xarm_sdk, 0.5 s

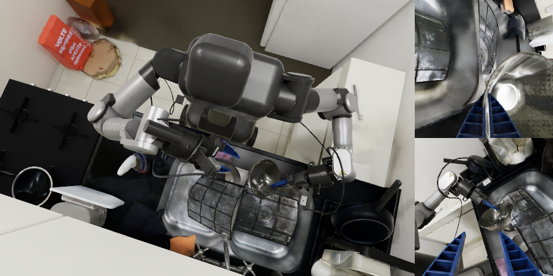R 254 86 341, 2 86 -52, 87 -27 -42, 49. L 271 317 70, 45 -71 -54, -3 -62 79, 3. Camera 316 23 1099, -15 -5 -99, -30 95 0
right.set_servo_cartesian([253.7, 85.9, 341.5, -140.8, -48.2, 41.3])
right.set_gripper_position(412)
left.set_servo_cartesian([271.1, 316.5, 69.7, 124.6, -17.3, 20.8])
left.set_gripper_position(29)

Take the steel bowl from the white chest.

right.set_servo_cartesian([253.7, 85.6, 341.2, -140.8, -48.1, 41.3])
right.set_gripper_position(418)
left.set_servo_cartesian([325.4, 183.3, 119.8, 136.7, -24.8, -2.2])
left.set_gripper_position(0)
